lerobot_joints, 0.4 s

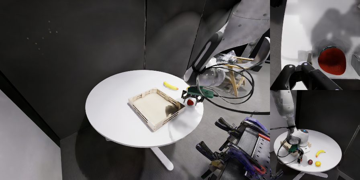R joints -1 42 -11 -127 33 166 19, 487 -147 14, 0 1 -100, 86 51 1, 70. Camera 280 487 526, 68 -46 -57, -58 -81 -4
{"j1.pos": -1.4, "j2.pos": 41.6, "j3.pos": -10.7, "j4.pos": -127.1, "j5.pos": 32.6, "j6.pos": 165.9, "j7.pos": 19.0, "grip.pos": 83}

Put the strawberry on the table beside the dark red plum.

{"j1.pos": 1.1, "j2.pos": 36.9, "j3.pos": -13.6, "j4.pos": -129.7, "j5.pos": 31.1, "j6.pos": 163.4, "j7.pos": 20.4, "grip.pos": 83}
